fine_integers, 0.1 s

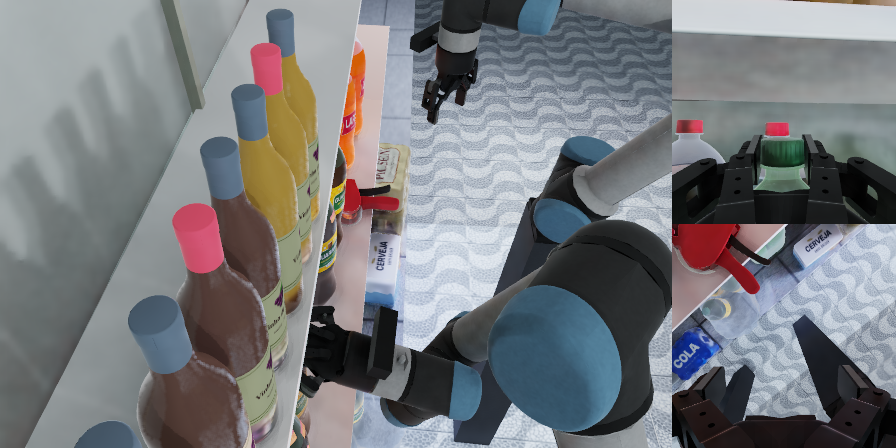R 322 -348 308, -1 -1 -100, -64 -77 2, 85. L 583 242 339, 96 -5 28, -6 -100 0, 30. Camera 447 626 982, 8 -68 -73, -99 -11 0
32193,-34837,30839,29364,-10668,-131,8496,58272,24247,33931,18535,-463,24772,2987

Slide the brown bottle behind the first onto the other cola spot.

32192,-34836,30834,29365,-10668,-133,8500,58275,24717,33465,18675,-525,24777,0
